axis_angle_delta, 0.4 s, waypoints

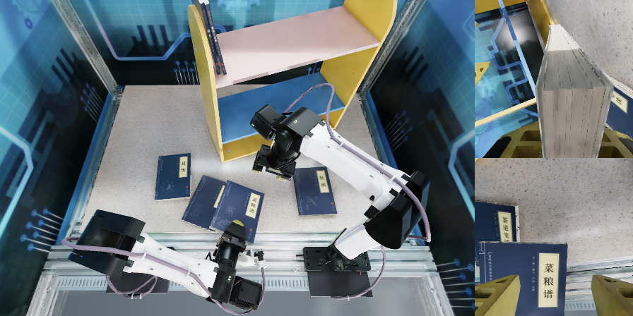R 211 -89 198, 4 15 -99, -26 -95 -16, 51. L 77 8 139, 92 -24 -33, -25 31 -92, 10. Camera -114 0 849, 50 0 -86, 0 -100 -1

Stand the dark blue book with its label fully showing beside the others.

right position: 1.8 2.1 2.5; rotation: 0.45 -0.69 -0.57 7.7; gripper: 5.0
left position: 0.3 0.6 1.1; rotation: 0.87 -0.39 -0.31 17.0; gripper: 0.0
